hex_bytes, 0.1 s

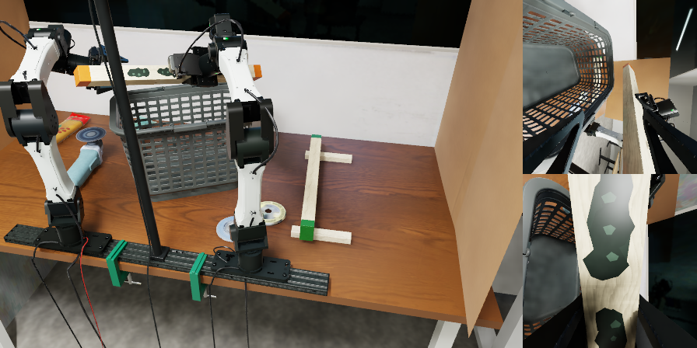R -207 447 1144, -71 47 53, -16 -83 53, 39. L -391 454 1172, 90 32 29, 34 -94 1, 72. Camera 853, 0 56 83, 100 -1 0

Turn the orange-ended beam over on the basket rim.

80479682D91E72A8ADFFF8696A378892B850888378
